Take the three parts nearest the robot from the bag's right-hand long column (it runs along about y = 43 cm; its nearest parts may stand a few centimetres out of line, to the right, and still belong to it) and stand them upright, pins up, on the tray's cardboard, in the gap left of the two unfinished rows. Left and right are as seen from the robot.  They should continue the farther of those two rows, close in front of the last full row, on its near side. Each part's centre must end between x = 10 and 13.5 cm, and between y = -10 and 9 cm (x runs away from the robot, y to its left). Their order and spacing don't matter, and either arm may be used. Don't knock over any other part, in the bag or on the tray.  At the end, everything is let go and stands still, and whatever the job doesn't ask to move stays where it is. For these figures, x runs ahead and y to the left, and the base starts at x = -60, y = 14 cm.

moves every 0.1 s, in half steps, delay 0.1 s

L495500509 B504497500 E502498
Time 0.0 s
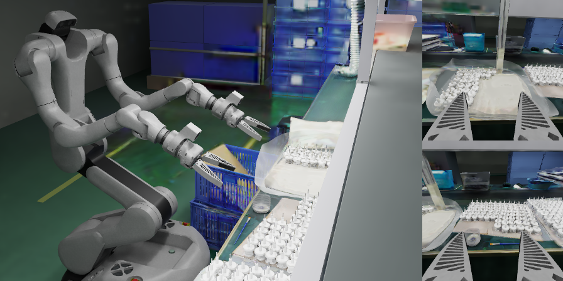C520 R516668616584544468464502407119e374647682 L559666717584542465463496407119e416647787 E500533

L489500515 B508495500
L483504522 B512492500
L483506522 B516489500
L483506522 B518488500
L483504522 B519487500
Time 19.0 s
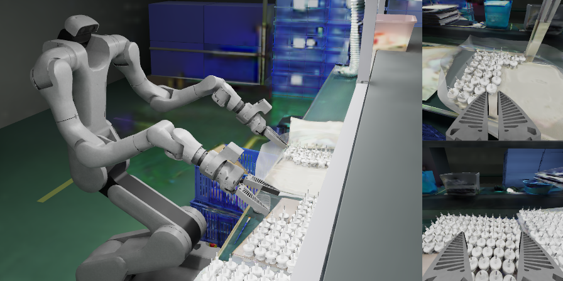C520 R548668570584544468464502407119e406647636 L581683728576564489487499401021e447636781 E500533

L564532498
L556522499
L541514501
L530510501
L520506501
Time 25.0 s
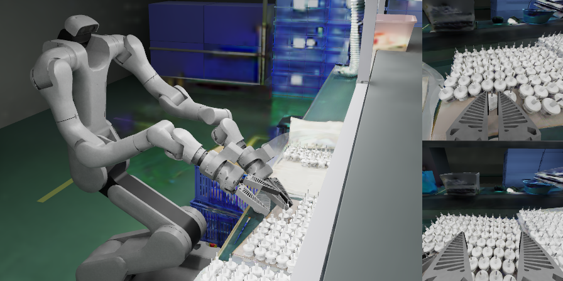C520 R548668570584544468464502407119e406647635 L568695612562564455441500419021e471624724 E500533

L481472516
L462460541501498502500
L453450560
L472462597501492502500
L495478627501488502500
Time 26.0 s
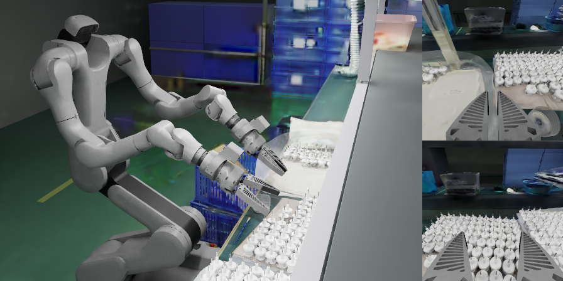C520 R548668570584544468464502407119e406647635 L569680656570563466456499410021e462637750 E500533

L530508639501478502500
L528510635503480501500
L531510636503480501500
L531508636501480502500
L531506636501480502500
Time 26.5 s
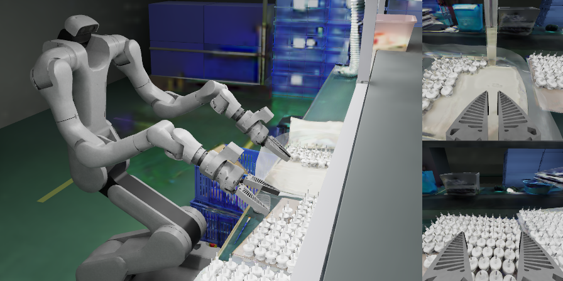C520 R548668570584544468464502407119e406647636 L579681691575563480475499403021e456639763 E500533

L530506628501484502500
L529508620501488502500e494476556
L523506594501492502500e498476548
L518502572502494499500
L509502539
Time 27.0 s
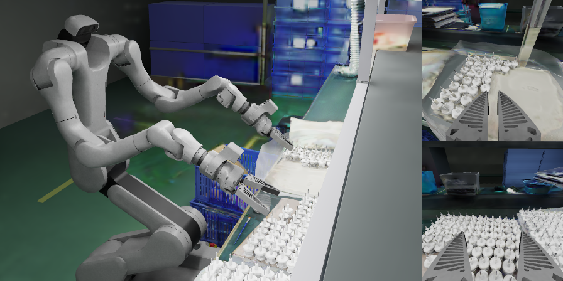C520 R548668570584544468464502407119e406647636 L587681719576563489486500401021e454635774 E500533

L504504526
L501504514
L500502506
hold
hold
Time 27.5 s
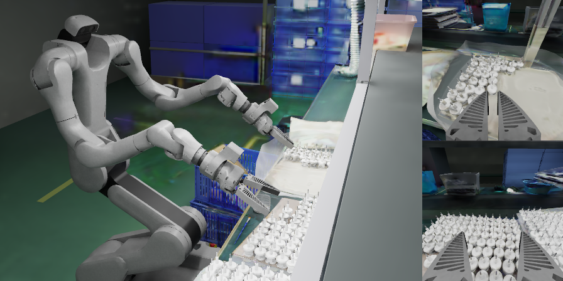C520 R548668570584544468464502407119e406647636 L588681723577563490487500401021e454634777 E500533

L511510500
L525520499
L548530496
L562536494
L559530496
L551520499
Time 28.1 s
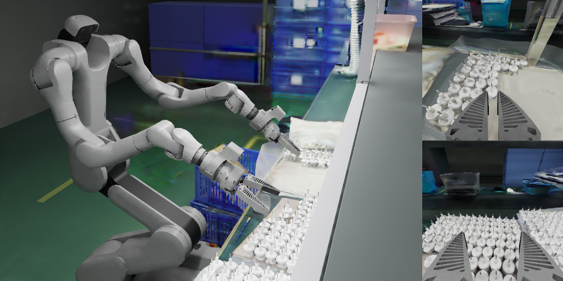C520 R548668570584544468464502407119e406647636 L596689722576564490486500401021e459631773 E500533

L538514498
L529510497
L519506494
L515504494
L509500494498498501479
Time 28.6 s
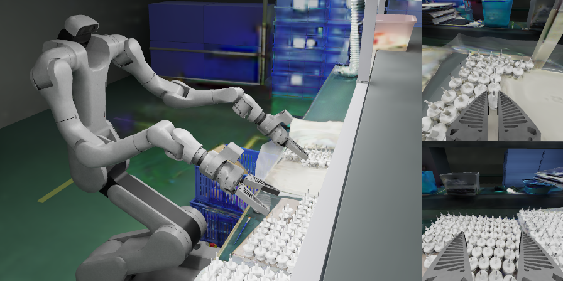C520 R548668570584544468464502407119e406647636 L604693722576564490487500401021e465628770 E500533

L503498497498498501479
L501498497500500500493
L499500496500500500493
L499500496500500500493
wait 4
L497486499500500500508
L493472499
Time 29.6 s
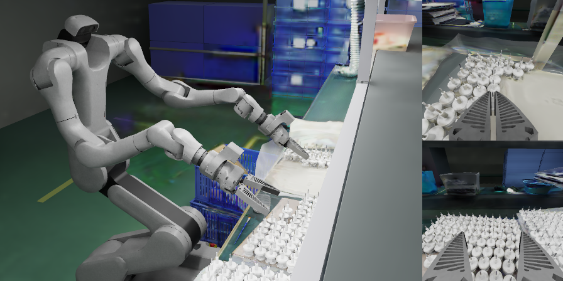C520 R548668570584544468464502407119e406647636 L605693721577564490488500401007e465627769 E500533

L486452486
L480440476
L468440437500508500500
L460446404500514500500
L457466377498518501500
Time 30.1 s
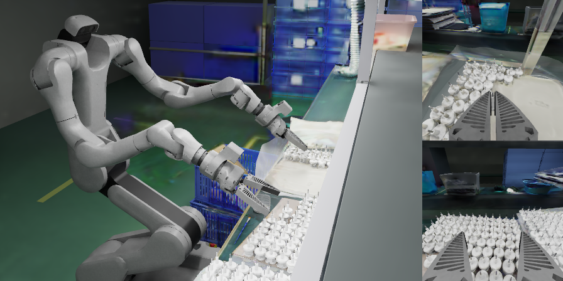C520 R548668570584544468464502407119e406647636 L600680714576564489485500401008e465628768 E500533

L456482363498520501500
L456492358500524500500
L456494358500524500500
L460494363498524501500
L460494363498526501500
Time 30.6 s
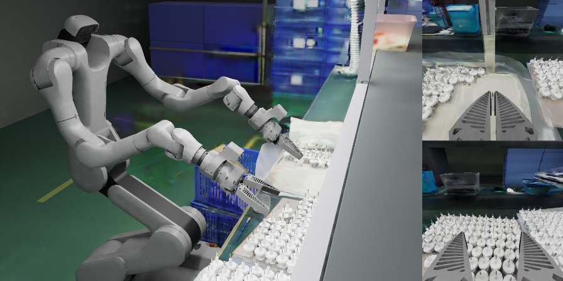C520 R548668570584544468464502407119e406647635 L590678684573564476469500405008e467630759 E500533

L461496365500526500500
L462494367499524498500
L463496364499522498500
L463500364499520498500
L467512369497516499500
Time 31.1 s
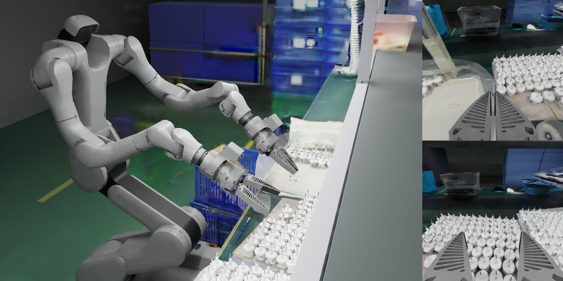C520 R548668570584544468464502407119e406647635 L577679646565564460447501415008e472627746 E500533

L470526376497512499500
L480542411498506501500
L487548441
L498544473
L500538485
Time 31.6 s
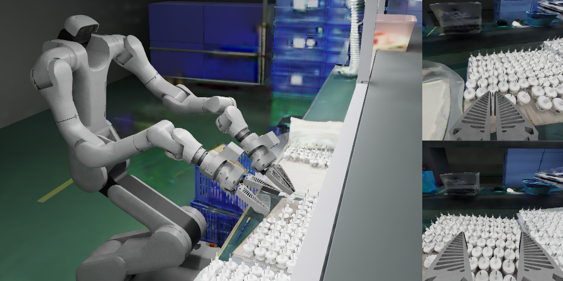C520 R548668570584544468464502407119e406647635 L572687625562564455442500419008e474624733 E500533

L505528496
L503522497
L502514499
L502510499
L502506499
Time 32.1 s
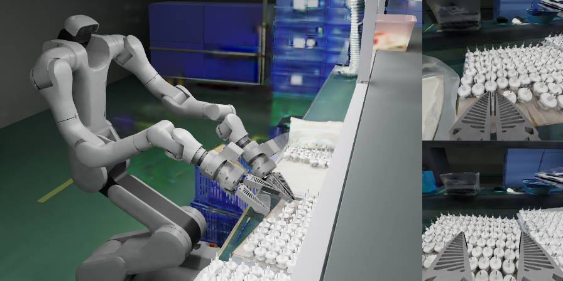C520 R548668570584544468464502407119e406647635 L572694623562564455442500419008e473625731 E500533

hold
hold
hold
L499500498499500498514
L500500500500500500514
L498502501500500500510
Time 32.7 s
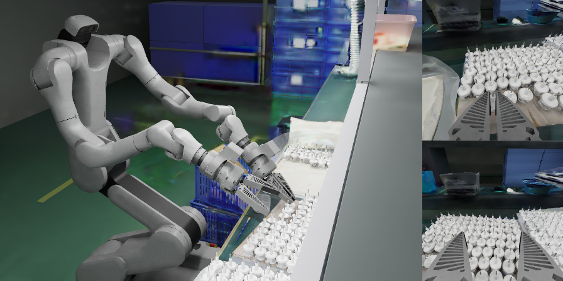C520 R548668570584544468464502407119e406647635 L572695622562564455442500419016e473625731 E500533

hold
hold
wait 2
L488488509
L477474518
L454456536
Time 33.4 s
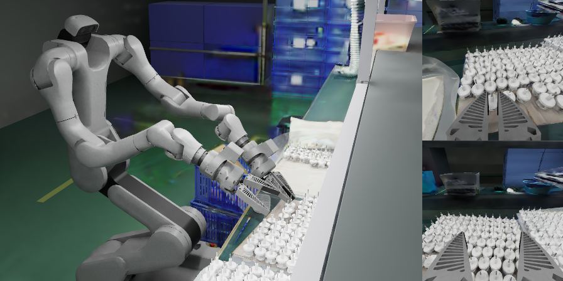C520 R548668570584544468464502407119e406647635 L571692623563563455441500419021e472626732 E500533

L437442547
L435446548
L439454542
L458470530
L473484517
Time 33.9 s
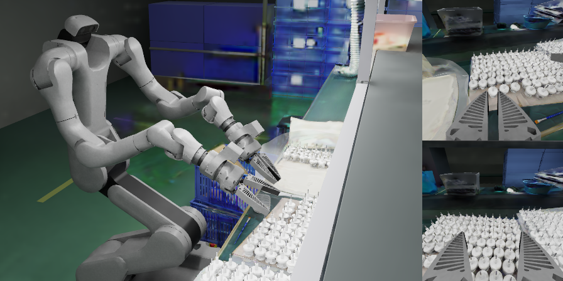C520 R548668570584544468464502407119e406647635 L559679632563563455442500419021e466634742 E500533

L488496507
L494500502
hold
hold
hold
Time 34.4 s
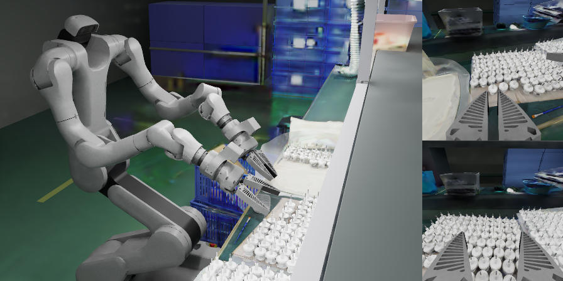C520 R548668570584544468464502407119e406647635 L556677634563563455442500419021e464636743 E500533

hold
hold
hold
hold
hold
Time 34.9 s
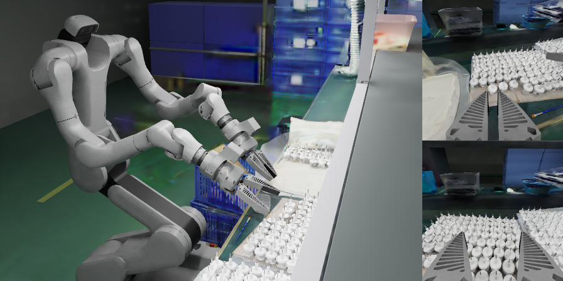C520 R548668570584544468464502407119e406647635 L556677634563564455442500419021e464636743 E500533

hold
hold
hold
hold
hold
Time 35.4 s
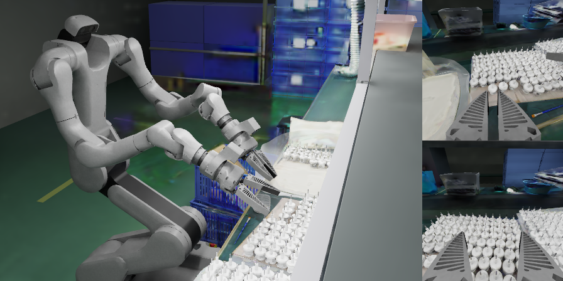C520 R548668570584544468464502407119e406647635 L556677634563564455442500419021e464636743 E500533

done
